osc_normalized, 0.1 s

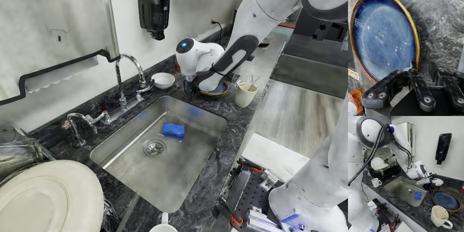R 552 -260 46, 3 -54 -84, -8 84 -54, 28. Camera 206 450 533, 43 -63 -65, -80 -60 5

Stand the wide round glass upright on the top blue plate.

[-0.015, -0.040, 0.042, 0.037, -0.001, -0.038, 0.37]
